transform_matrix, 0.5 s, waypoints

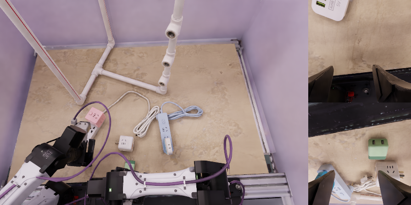R 60 19 96, 7 -9 -99, 25 97 -7, 69. L 133 228 81, 29 -5 -95, -13 -99 1, 65. Camera -9 -49 909, 41 -2 -91, -5 -100 0
right matrix: -0.965 0.251 0.075 0.060 0.244 0.966 -0.090 0.019 -0.095 -0.068 -0.993 0.096; gripper: 0.069
left matrix: 0.946 -0.135 0.294 0.133 -0.126 -0.991 -0.048 0.228 0.298 0.008 -0.955 0.081; gripper: 0.065

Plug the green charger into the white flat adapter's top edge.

right matrix: -0.946 0.147 0.290 0.081 0.136 0.989 -0.056 0.038 -0.295 -0.013 -0.955 0.066; gripper: 0.068
left matrix: 0.945 -0.136 0.296 0.133 -0.127 -0.991 -0.049 0.228 0.300 0.009 -0.954 0.081; gripper: 0.066
